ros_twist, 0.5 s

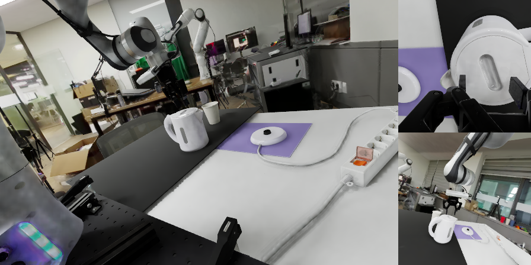R 601 191 207, 8 -16 -98, 16 98 -15, 58. Camera 15 -420 379, 67 65 -35, 59 -76 -28

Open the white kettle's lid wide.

twist: {linear: {x: 0.008, y: -0.028, z: 0.002}, angular: {x: 0.05, y: 0.12, z: 0.41}}
gripper: {position: 0.058}
